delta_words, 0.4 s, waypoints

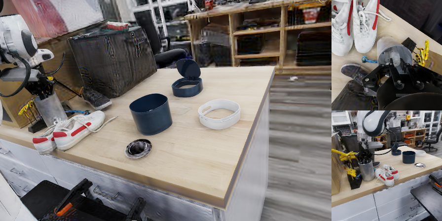R -589 301 868, -15 98 15, -98 -17 9, 26. Camera 431, -10 47 88, 98 21 0

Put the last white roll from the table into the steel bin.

R right 6 up 2 near 5 tipaway 1 tipright 1 close 26
